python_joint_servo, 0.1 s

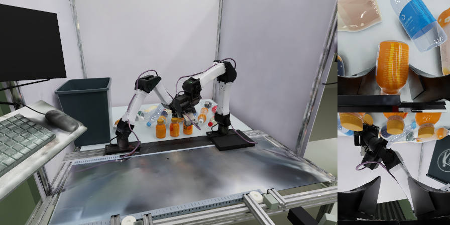R joints 111 90 70 -80 53 -80, 58 -28 224, 79 19 -59, -26 96 -4, 65. L joints -60 126 70 22 -26 -21, 322 -128 26, 75 -43 -50, -46 -89 8, 63. Camera -994 251 608, 91 -19 -37, -22 -98 -2
right.servo_j([1.943, 1.565, 1.216, -1.401, 0.918, -1.390])
right.gripper.move(0.065)
left.servo_j([-1.053, 2.193, 1.225, 0.376, -0.448, -0.370])
left.gripper.move(0.063)

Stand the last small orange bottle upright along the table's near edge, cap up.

right.gripper.move(0.066)
left.servo_j([-1.050, 2.072, 1.292, 0.180, -0.446, -0.368])
left.gripper.move(0.023)
